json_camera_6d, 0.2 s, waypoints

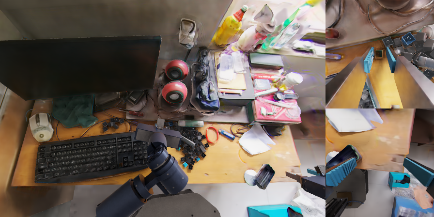R 544 256 681, -14 5 99, 99 -7 14, 91. L -18 78 748, -1 -16 99, 97 22 4, 24. Camera 735, 12 -34 -93
{"right": {"position": [0.544, 0.256, 0.681], "rotation": [-0.076, -0.996, 0.042, 0.988, -0.070, 0.140], "gripper": 0.091}, "left": {"position": [-0.018, 0.078, 0.748], "rotation": [0.224, -0.962, -0.157, 0.975, 0.219, 0.044], "gripper": 0.024}}

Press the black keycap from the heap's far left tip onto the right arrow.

{"right": {"position": [0.544, 0.256, 0.681], "rotation": [-0.076, -0.996, 0.043, 0.987, -0.069, 0.142], "gripper": 0.091}, "left": {"position": [-0.018, 0.079, 0.749], "rotation": [0.213, -0.965, -0.152, 0.977, 0.209, 0.047], "gripper": 0.000}}
